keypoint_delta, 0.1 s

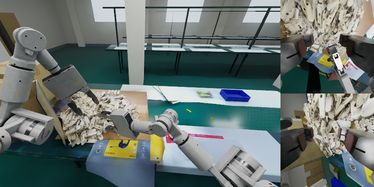R -242 585 539, -72 46 52, 37 89 -27, 101. L -333 489 573, 20 95 22, 77 -30 56, 102. Base. Camera 662, 0 55 83, 100 0 0

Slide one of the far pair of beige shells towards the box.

R504501501498500497499500498 L500500500 B500500500
